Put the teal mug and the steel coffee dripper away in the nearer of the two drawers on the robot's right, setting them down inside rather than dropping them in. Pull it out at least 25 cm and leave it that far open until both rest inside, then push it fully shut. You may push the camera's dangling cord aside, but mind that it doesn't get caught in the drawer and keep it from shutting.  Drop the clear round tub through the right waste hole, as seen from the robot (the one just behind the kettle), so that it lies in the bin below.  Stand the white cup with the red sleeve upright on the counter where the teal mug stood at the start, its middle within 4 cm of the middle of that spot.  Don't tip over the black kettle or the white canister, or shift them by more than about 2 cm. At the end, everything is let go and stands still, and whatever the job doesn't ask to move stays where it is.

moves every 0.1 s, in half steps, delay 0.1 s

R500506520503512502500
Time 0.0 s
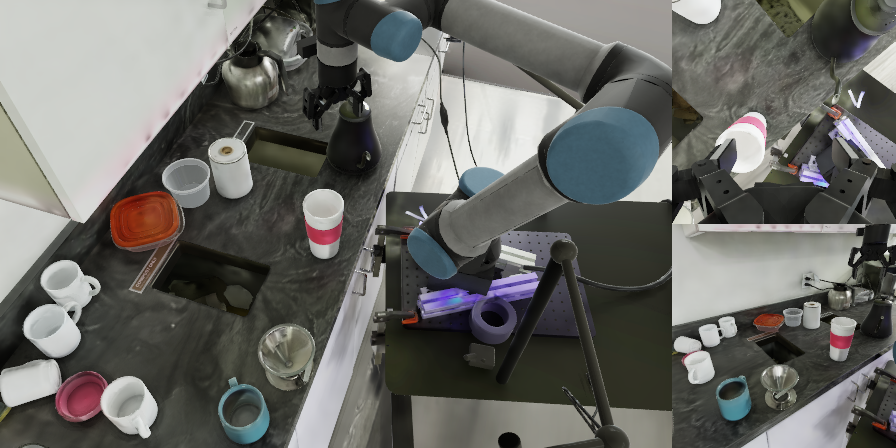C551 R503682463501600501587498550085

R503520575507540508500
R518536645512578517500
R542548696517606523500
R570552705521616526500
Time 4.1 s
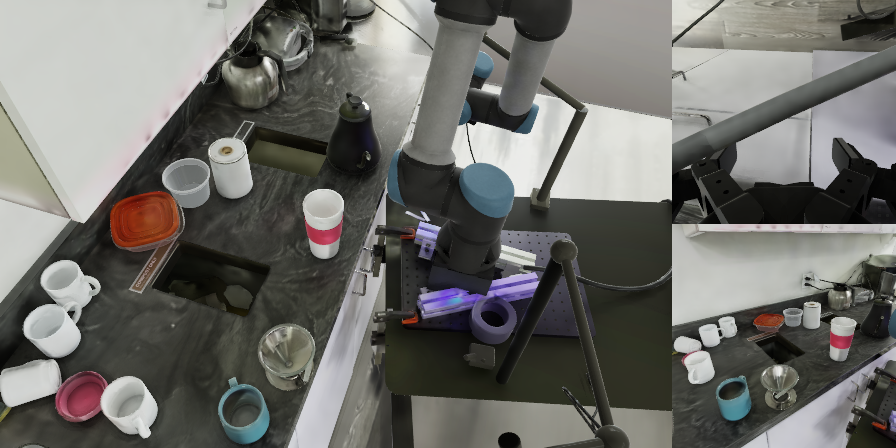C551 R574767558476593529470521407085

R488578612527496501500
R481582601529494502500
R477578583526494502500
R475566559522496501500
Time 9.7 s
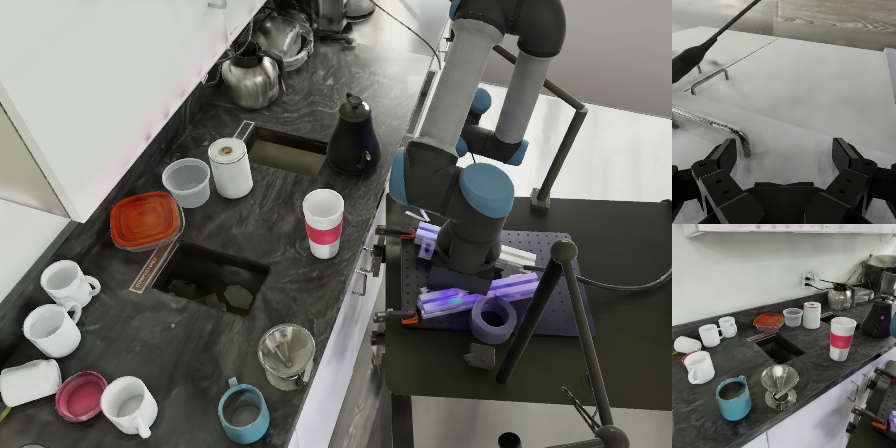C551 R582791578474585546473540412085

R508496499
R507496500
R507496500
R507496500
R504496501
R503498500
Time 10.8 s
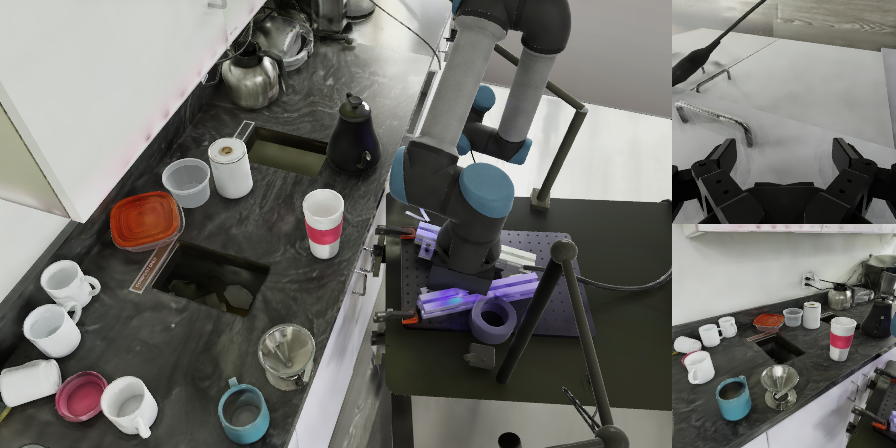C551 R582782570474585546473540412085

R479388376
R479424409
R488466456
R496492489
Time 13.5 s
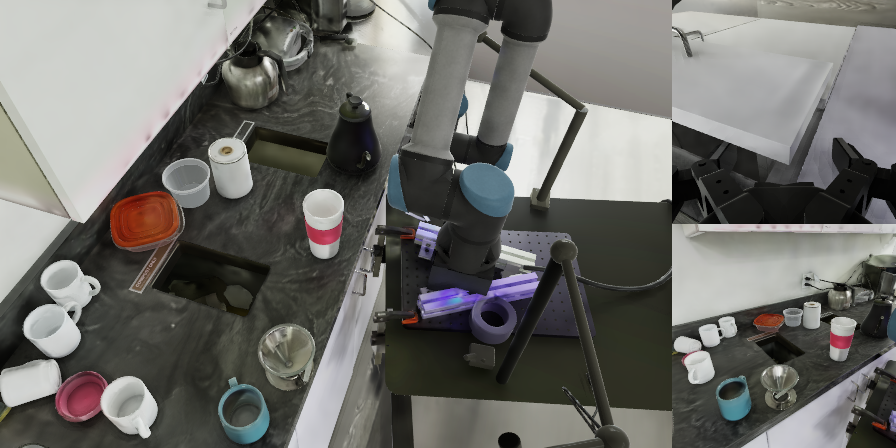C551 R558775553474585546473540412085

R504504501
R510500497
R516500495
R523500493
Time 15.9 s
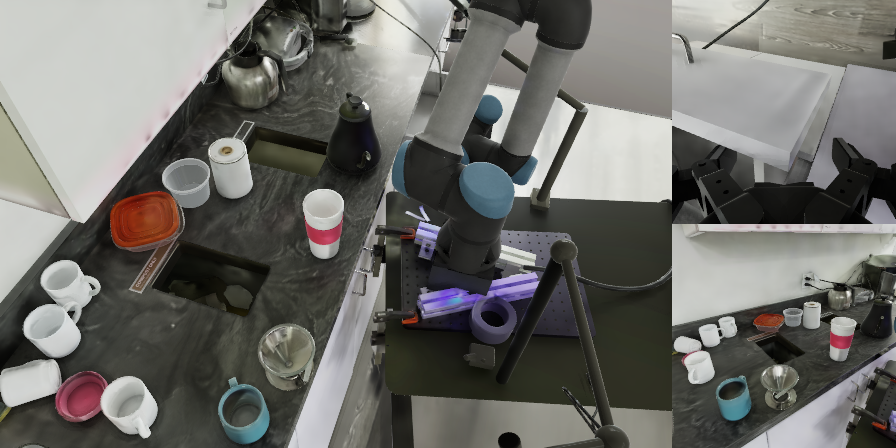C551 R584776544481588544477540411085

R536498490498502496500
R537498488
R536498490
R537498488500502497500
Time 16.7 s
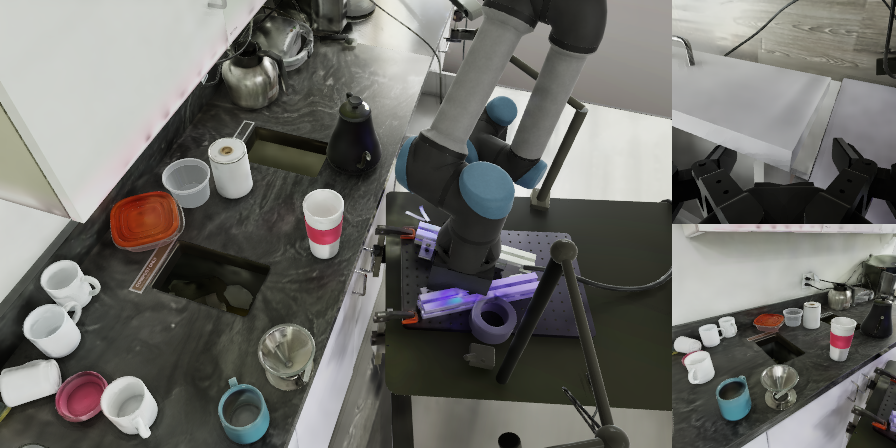C551 R594775541484589542478539410085

R537498488
R537498488501500496500
R537498488
R525498494
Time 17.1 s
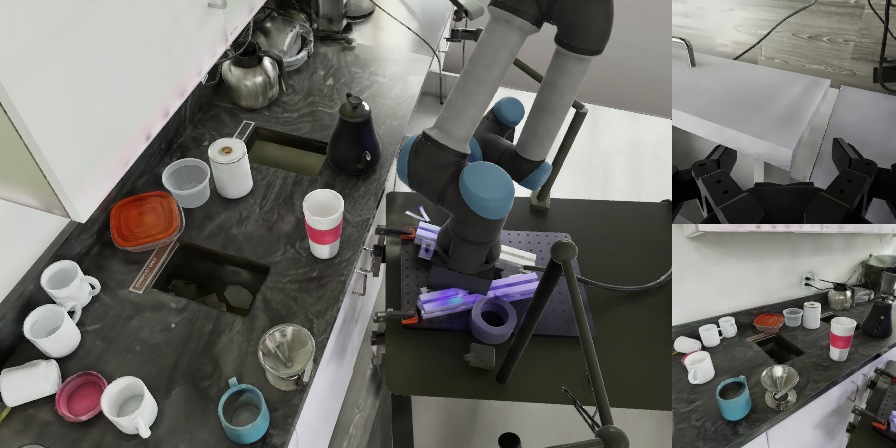C551 R600776539486589543479539410085

R523498493498502499500
R523498493
R524498491498502496500
R525498494
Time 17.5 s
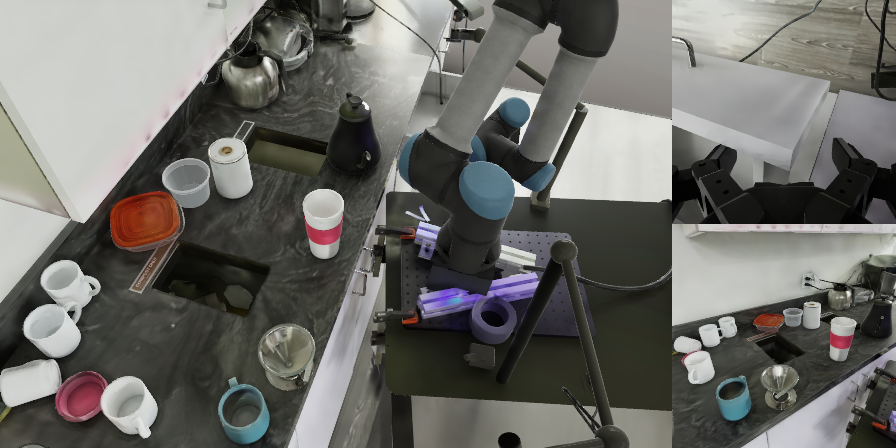C551 R603776538486590542479539410085

R525498494
R522498494
R519498495
R519498495
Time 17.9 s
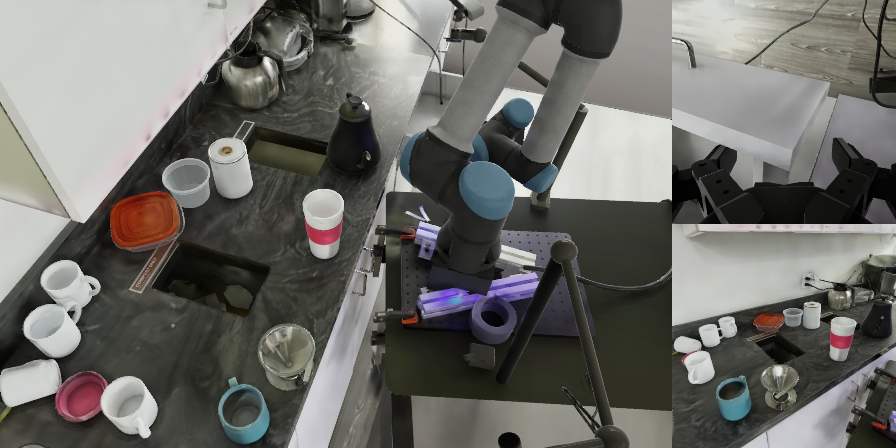C551 R606776537487590542480539410085

R515498497
R514498498
R511496498500502497500
R510494497
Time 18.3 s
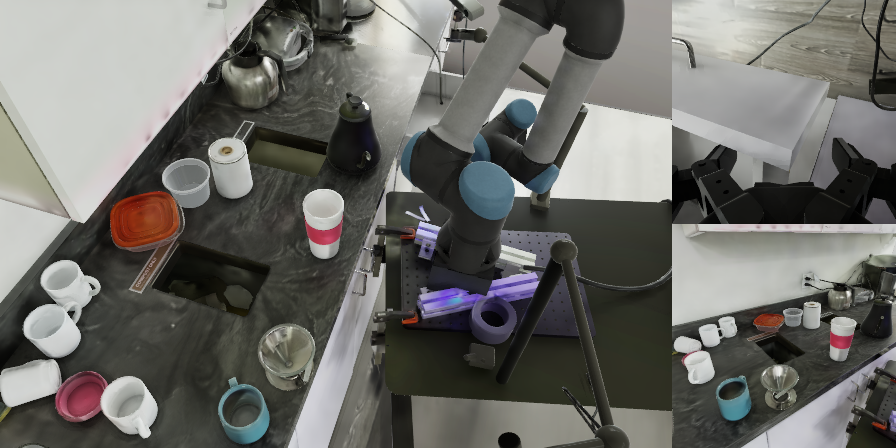C551 R607776536487590542480539410085

R507492498
R506484495
R507478490
R507474488
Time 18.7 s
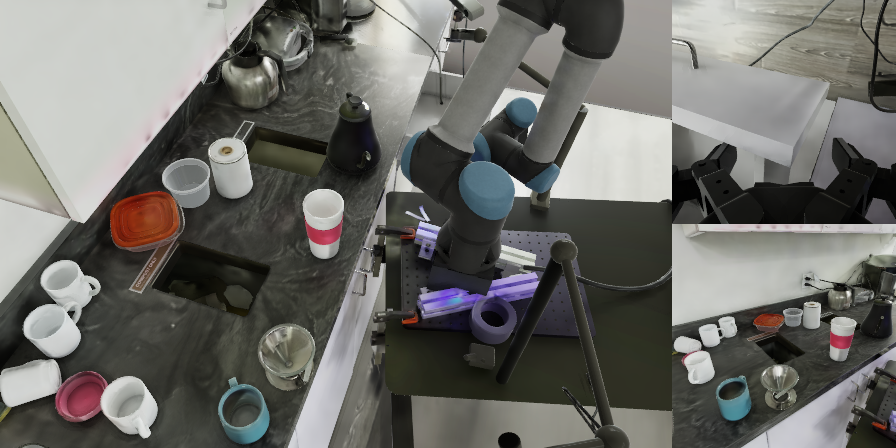C551 R608773535488590541480539410085

R507474488
R506482492
R505490496
R504498498
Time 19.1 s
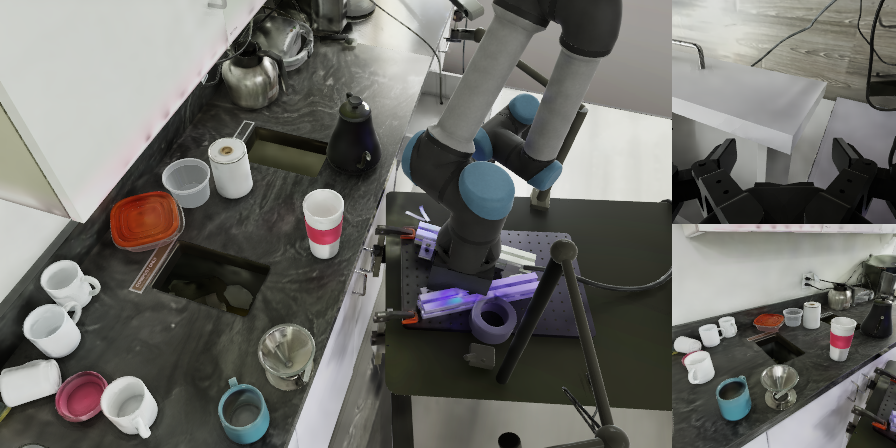C551 R608771534489590541480539410085

R504498498
R504498498
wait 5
R496496502498498499500
R481488508496492495500
R462476516494482488500
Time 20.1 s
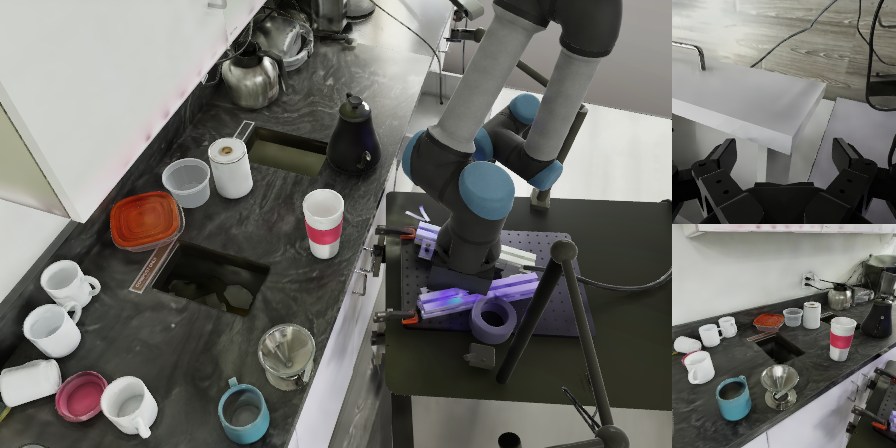C551 R608770534489591541481538410085

R439460527492472481500
R420444529490464477500
R401428530491458473500
R387414527493454470500
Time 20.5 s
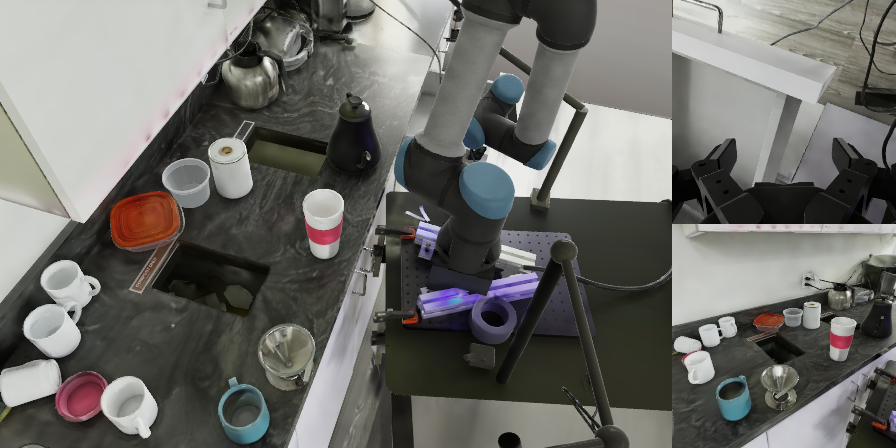C551 R595761539493594533504534406085

R375400518495452466500
R370388506500452464500
R368384492501454466500
R373384481504458468500
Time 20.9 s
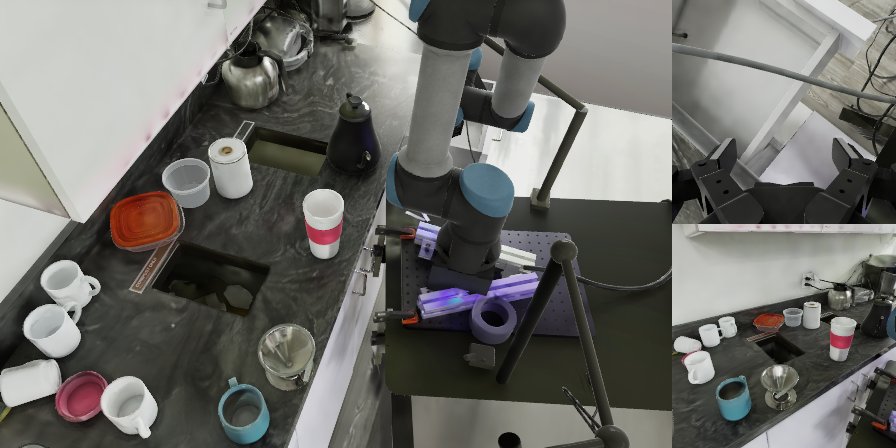C551 R573742540504595531538527412085

R388392472506462472500
R407404467507468478500
R430426469506476482500
R453452479506484489500
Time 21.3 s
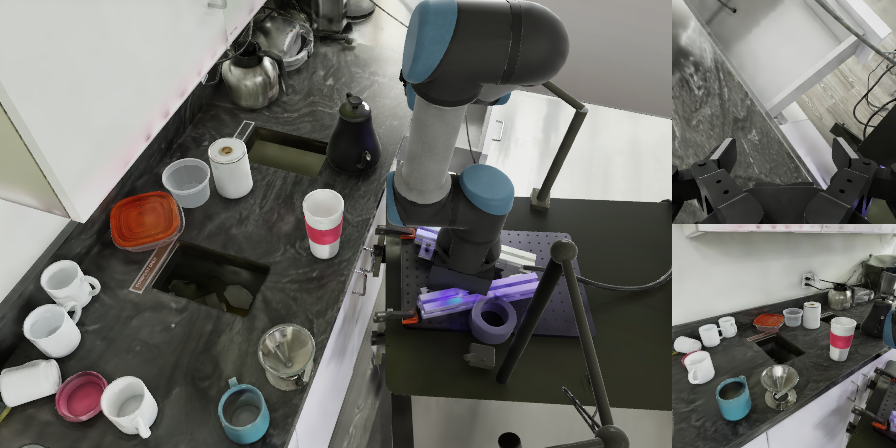C551 R555724534512592536560523423085

R476478492504492495500
R491492498
hold
hold
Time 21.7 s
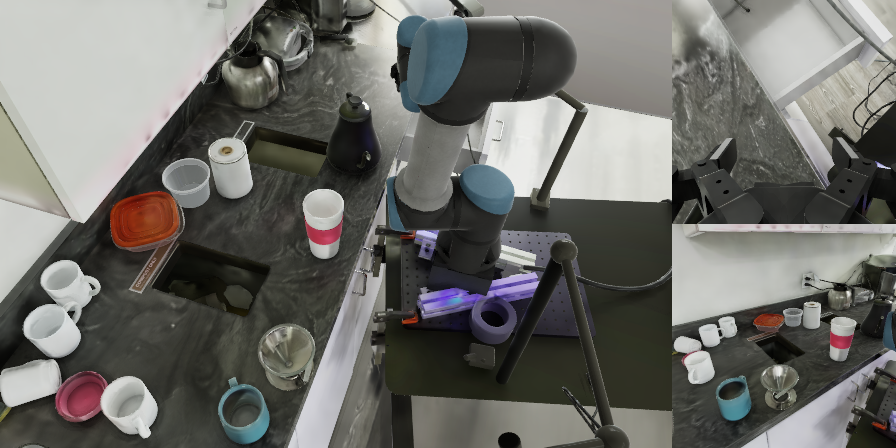C551 R553722533512592538561523424085

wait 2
R483490499503496500500
R445466496507486500500
R393428486516472502500
R345394465525458507500
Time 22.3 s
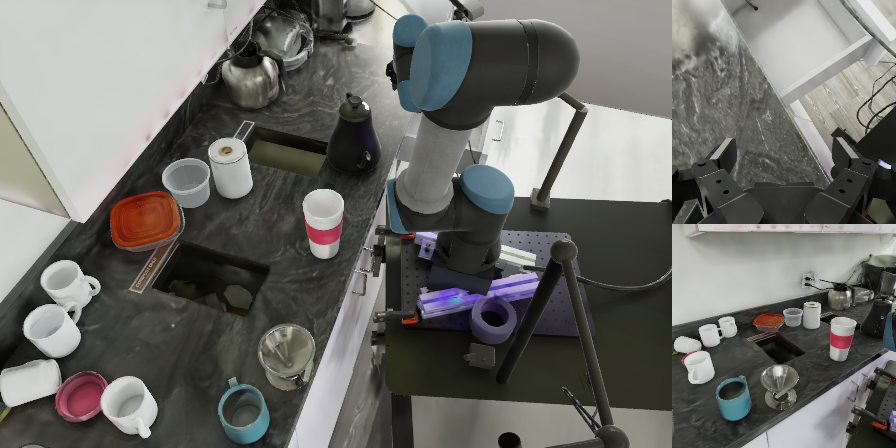C551 R545717532509590542567526430085

R319368437530450510500
R309356407532446514500
R322354384531446516500
R349366375528450516500
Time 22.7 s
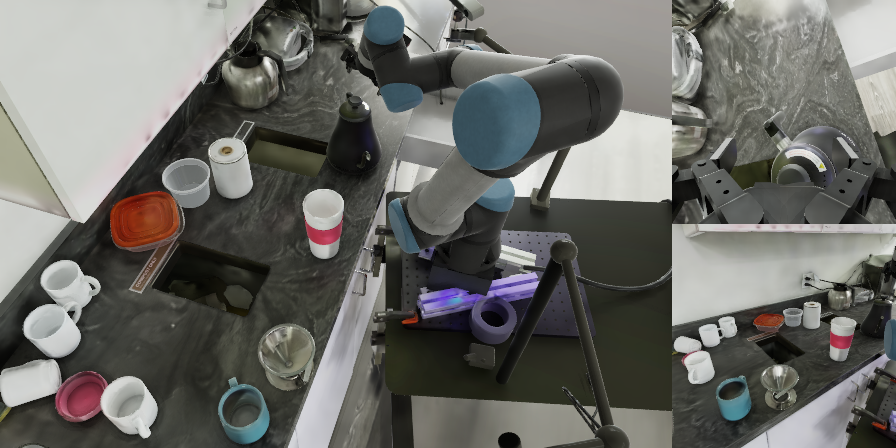C551 R512692518486580558582542461085

R391390386519460515500
R432426421513474510500
R471466463504488505500
R490490490
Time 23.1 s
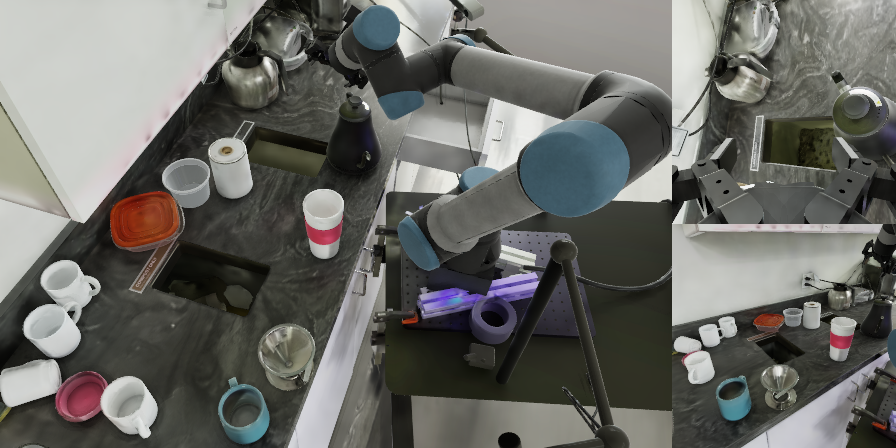C551 R497678502469573561584551482085

hold
hold
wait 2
R495502494
R480510480499496502500
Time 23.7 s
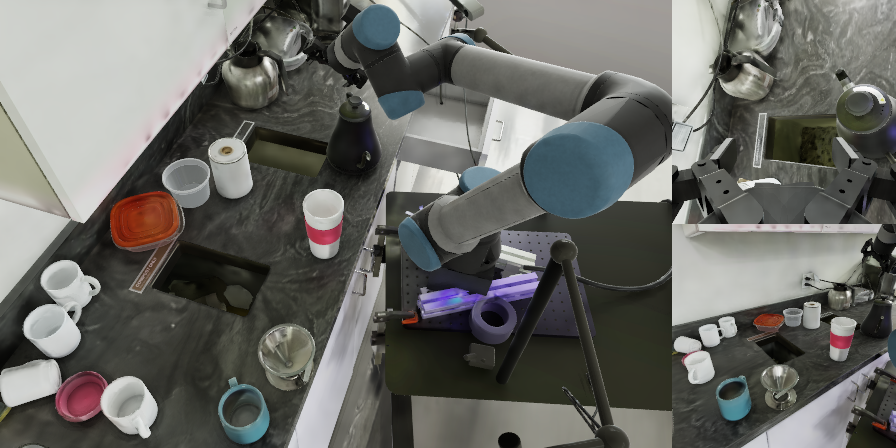C551 R497677502469573560584551481085

R458522456496490505500
R436536429492482507500
R421548399490478507500
R413558370487474507500
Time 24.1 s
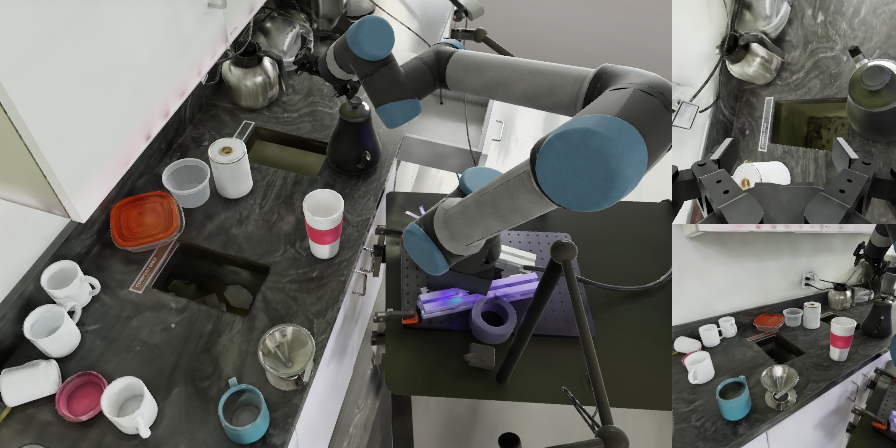C551 R487682491461574555584553487085

R411566344484472508500
R417574318480468507500
R430578295479466504500
R450582278478464503500
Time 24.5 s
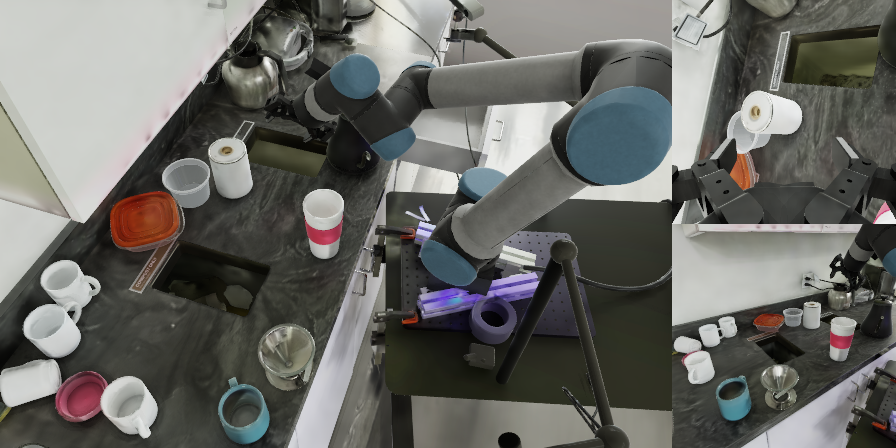C551 R471696455448578535583556498085

R473584265479464501500
R498584262477464500500
R522582263480464497500
R547578274481466495500
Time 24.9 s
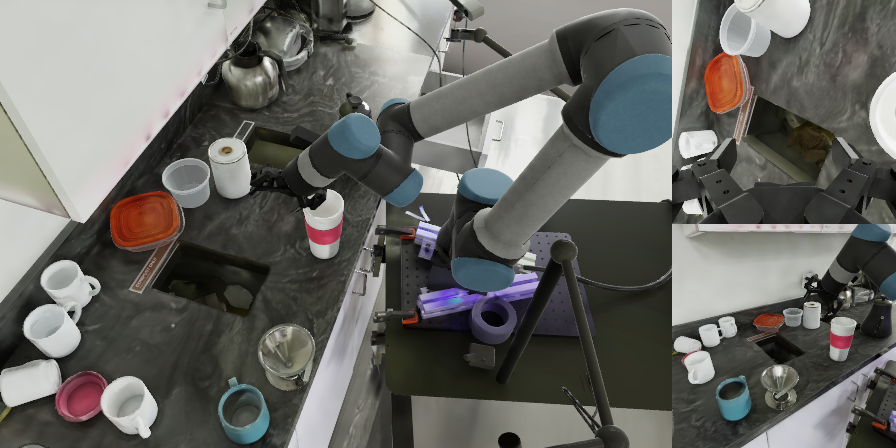C551 R470710413442581512582557509085

R566574291482468494500
R579568314483472492500
R587562337486474492500
R586552364489476492500
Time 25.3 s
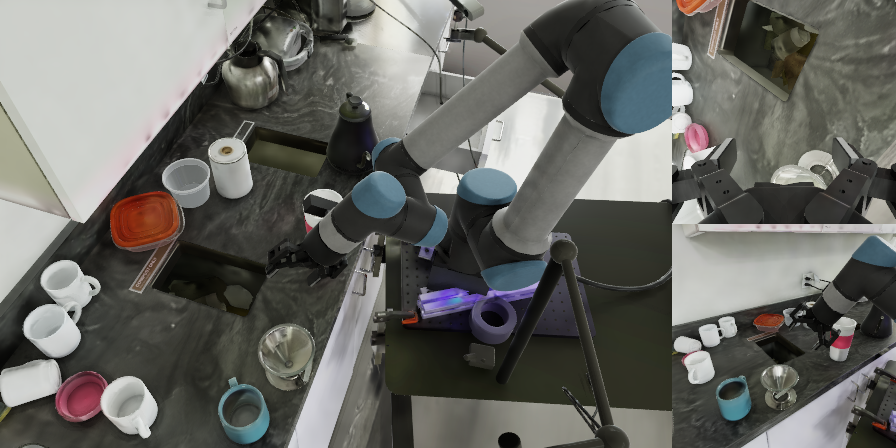C551 R484721380445583494582555518085

R579544394490480493500
R563532425494486495500
R542522454495492496500
R520512480
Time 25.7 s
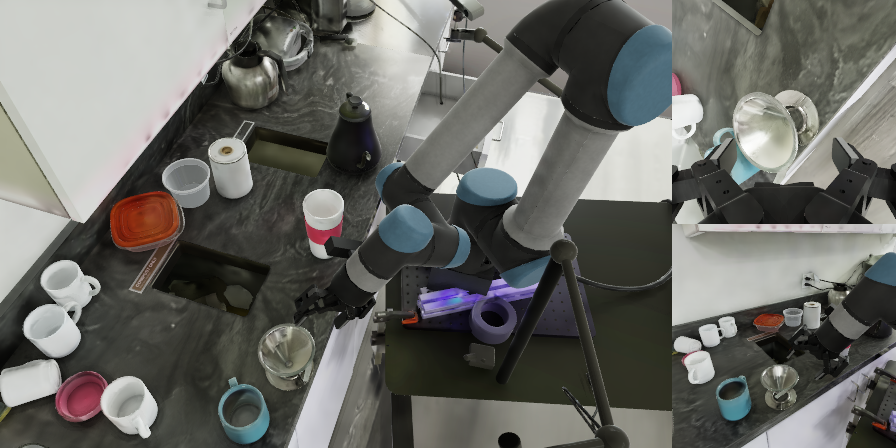C551 R493726367448584486581554523085

R508506496
R504504501
R504504501
R503504500
R503504500
hold
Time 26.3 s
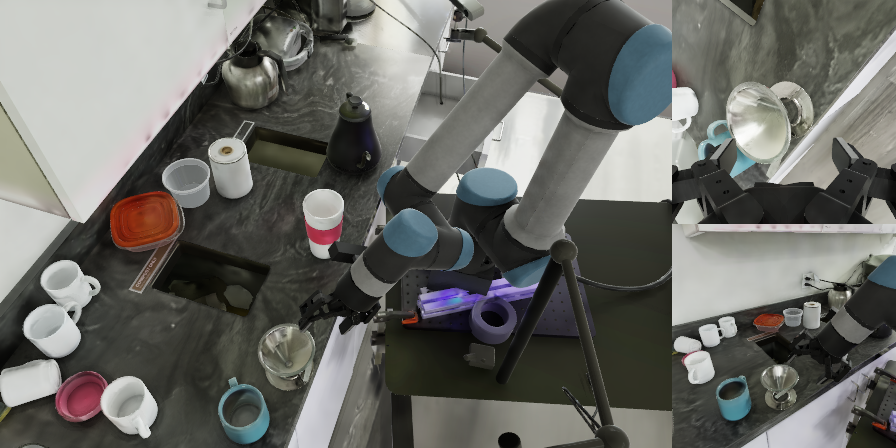C551 R494726367449585486582553523085

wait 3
R497508498500500500490
R492514497500500500490
R488522496500500500478
R488522496500500500487
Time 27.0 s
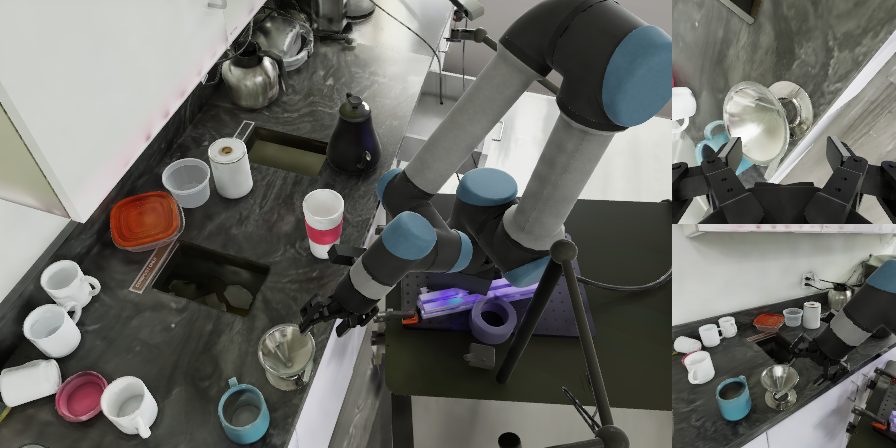C551 R493729366449585485582553523068

R490516497500500500489
R490514497500500500488
R488514499500500500488
R487514497500500500488
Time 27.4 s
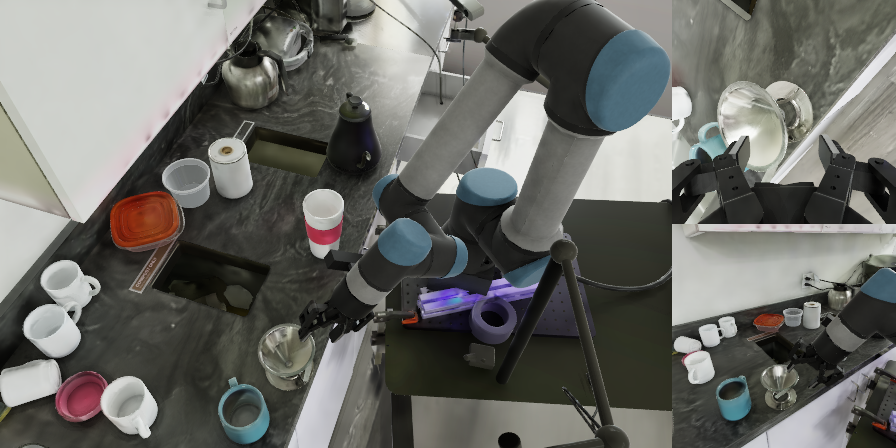C551 R492732366449585485582553523051

R487512497500500500487
R487512497502502501488
R488512499502502501488
R488510499
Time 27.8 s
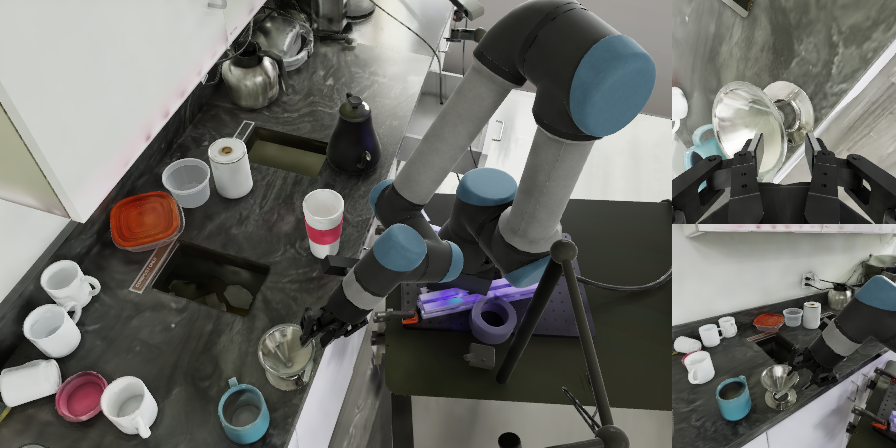C551 R490735365449585486582553523038

R488508499
R488508499
R490506500
R490504500
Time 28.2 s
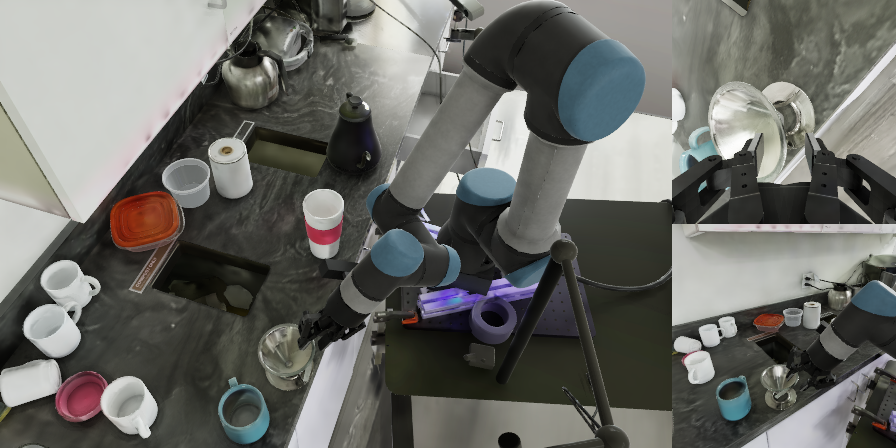C551 R489737365449585486582553523038

R490504500
R490504500
R493502500
R494500501
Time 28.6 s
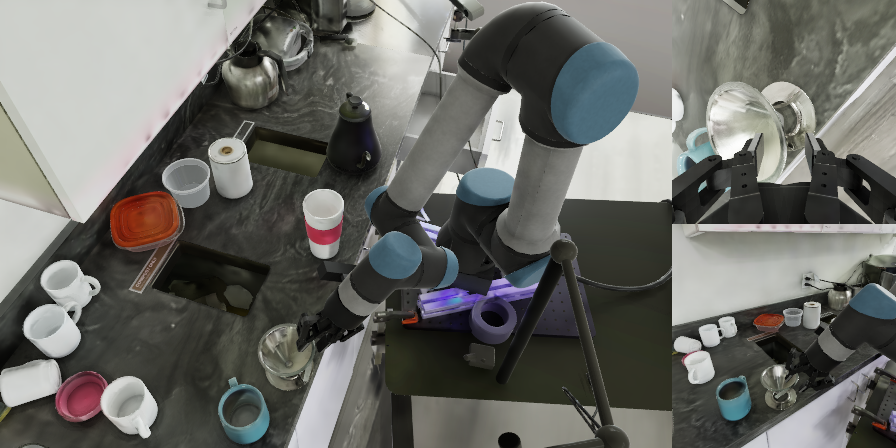C551 R489738364449585486582553523038

R494500501
R494500501499500502462
R494500501499500502462
R496498502500500500464
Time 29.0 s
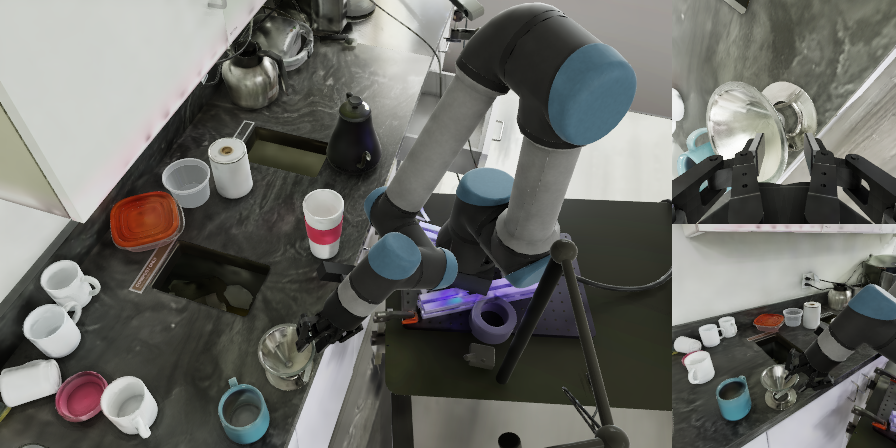C551 R488737364448584486581553523021

R498500503500500500479
R498500503500500500493
R499500502499500502492
R500500500500500500492
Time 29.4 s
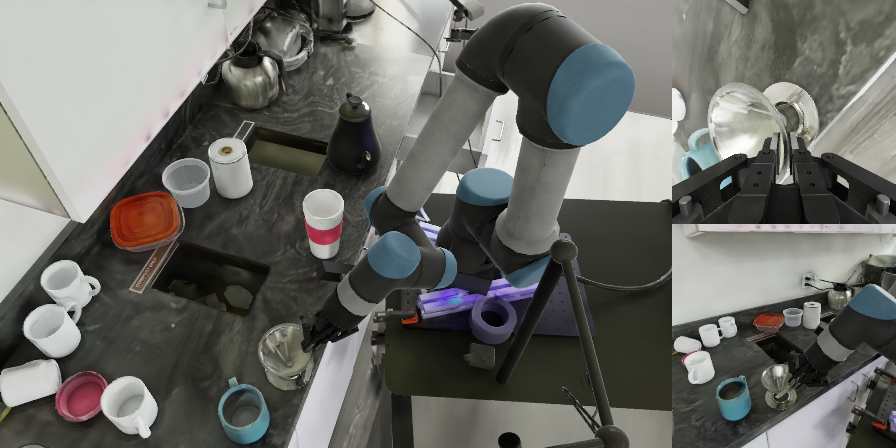C551 R488737364449585486581553523008

hold
hold
hold
hold
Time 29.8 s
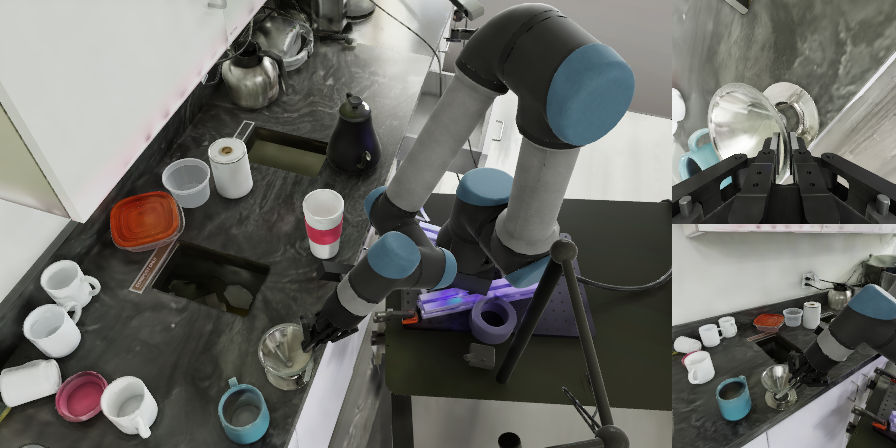C551 R488737364449585486581553523008

R500488500
R500478500
R500480500
R500490500
hold
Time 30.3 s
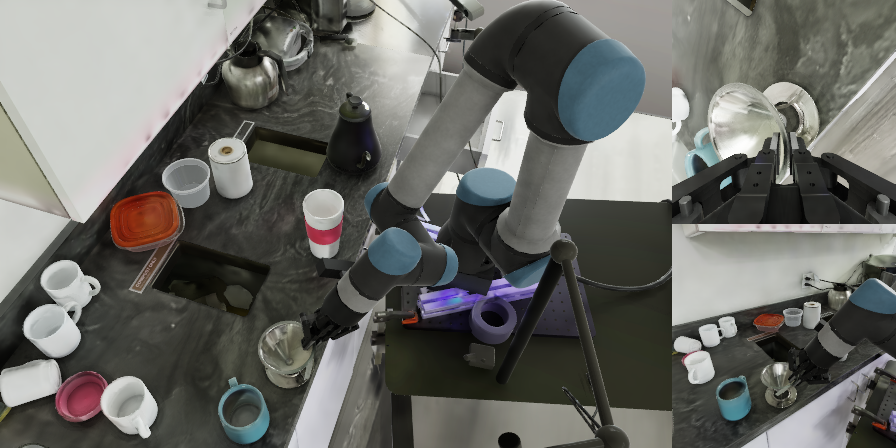C551 R488735364449585486581553523008

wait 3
R491494508500504500492
R473484529499510502492
R446468564499520504492
R421452603500532507492
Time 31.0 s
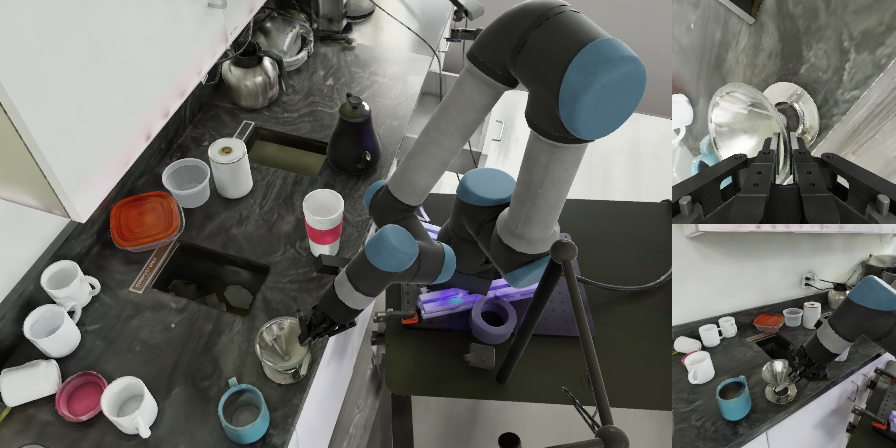C551 R482732372447584490582554516008

R405436641503542510492
R400420678503550510492
R407408711503554512492
R425398740503560512492
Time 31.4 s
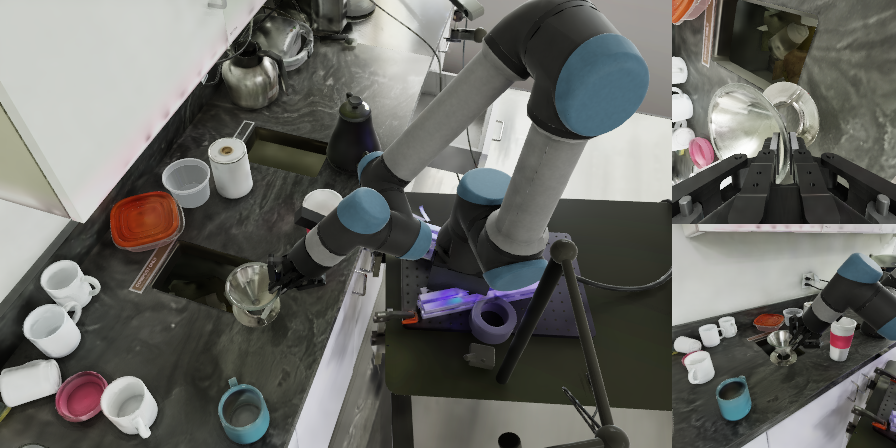C551 R467720399442581505581559495008

R451392759507564513492
R482386771507568513492
R515384771509568512492
R548384763509568512492
